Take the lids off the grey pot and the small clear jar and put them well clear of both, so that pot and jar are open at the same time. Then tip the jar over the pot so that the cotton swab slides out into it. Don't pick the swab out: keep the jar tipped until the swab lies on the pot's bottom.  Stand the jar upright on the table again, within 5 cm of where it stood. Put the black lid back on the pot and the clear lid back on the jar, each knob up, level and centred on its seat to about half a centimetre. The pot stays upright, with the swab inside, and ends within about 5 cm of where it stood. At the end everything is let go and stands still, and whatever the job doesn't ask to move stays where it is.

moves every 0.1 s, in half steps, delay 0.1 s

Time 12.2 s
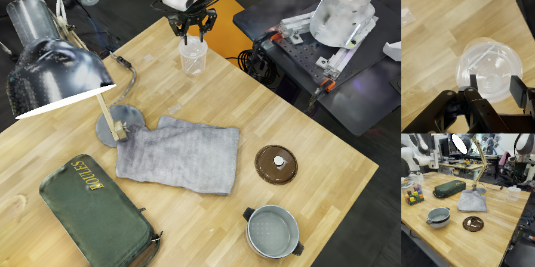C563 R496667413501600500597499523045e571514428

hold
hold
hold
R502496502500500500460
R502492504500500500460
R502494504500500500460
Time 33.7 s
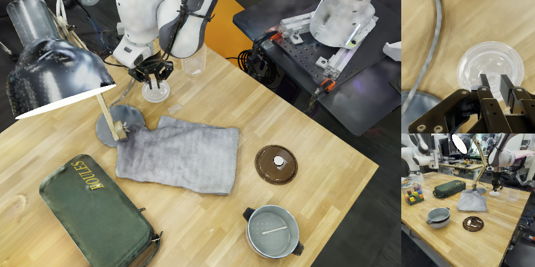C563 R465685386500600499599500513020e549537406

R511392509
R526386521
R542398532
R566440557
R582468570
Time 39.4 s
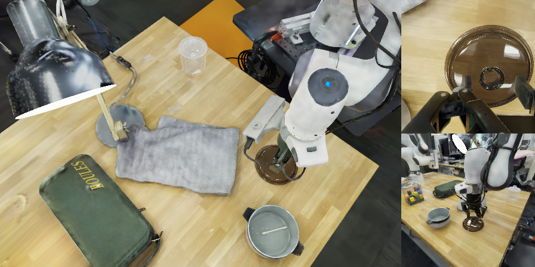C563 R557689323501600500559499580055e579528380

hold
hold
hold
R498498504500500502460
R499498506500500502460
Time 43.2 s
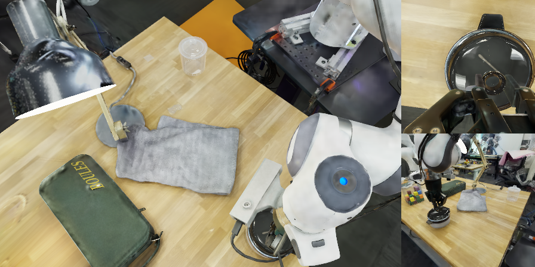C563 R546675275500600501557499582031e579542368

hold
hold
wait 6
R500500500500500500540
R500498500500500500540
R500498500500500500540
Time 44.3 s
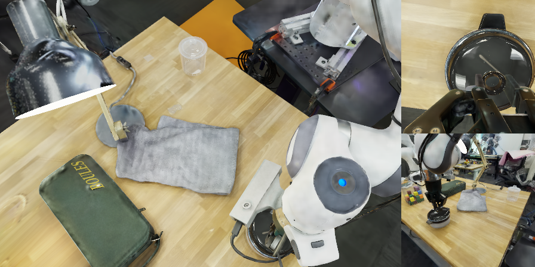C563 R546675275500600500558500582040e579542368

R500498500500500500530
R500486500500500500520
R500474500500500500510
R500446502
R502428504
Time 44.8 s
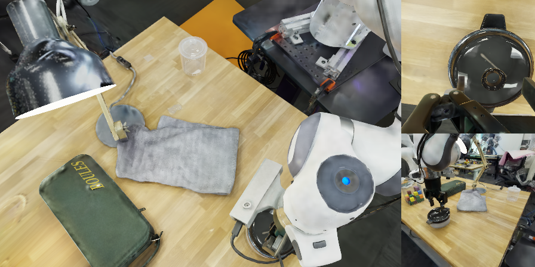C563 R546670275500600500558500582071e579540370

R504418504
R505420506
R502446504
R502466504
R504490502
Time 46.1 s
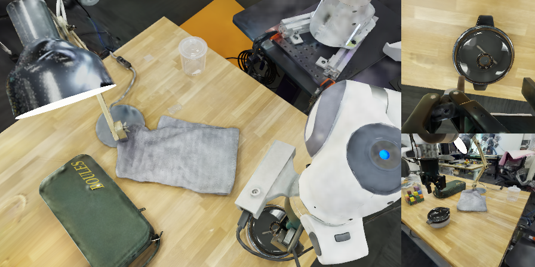C563 R546653275500600500558500582071e582532375

hold
hold
hold
hold
hold
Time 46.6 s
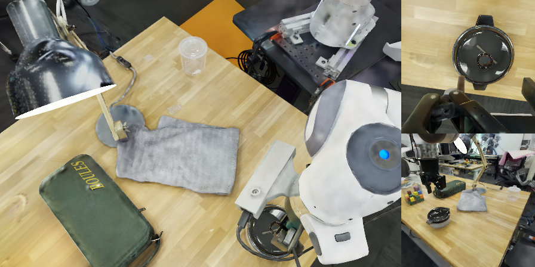C563 R546653275500600500558500582071e582532375

hold
hold
hold
hold
hold
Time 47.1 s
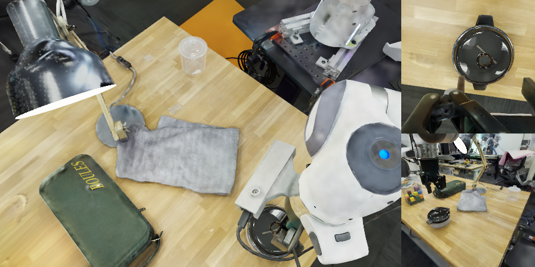C563 R546653275500600500558500582071e582532375

done
